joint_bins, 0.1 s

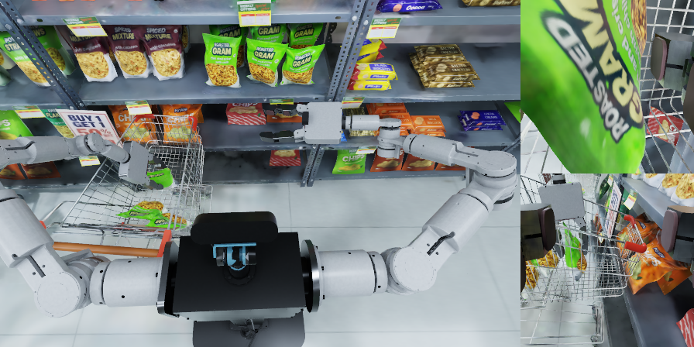R joints 7 38 141 90 23 45 -135, 576 -91 81, 20 96 -20, 98 -18 13, 101. L joints 154 -54 -102 -83 25 -25 102, 568 407 -288, 23 -19 -95, 96 -9 25, 90. Camera -146 -30 928, 51 -3 -86, -4 -100 1

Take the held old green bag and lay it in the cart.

128 128 128 128 128 128 128 253 127 127 128 129 127 126 128 231
